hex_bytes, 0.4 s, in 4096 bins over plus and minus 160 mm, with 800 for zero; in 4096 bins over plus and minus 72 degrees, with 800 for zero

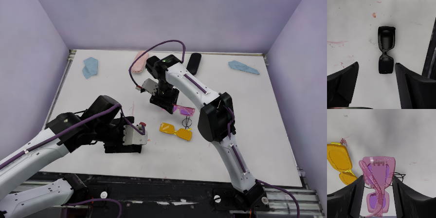R 37 709 410, -5 100 -4, 34 5 94, 46. L -142 630 234, 48 85 19, -1 22 -98, 63. Camera 778, 0 87 49, 100 0 0

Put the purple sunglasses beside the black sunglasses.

7036CA6DD971868AE9FFF800800800800800800420
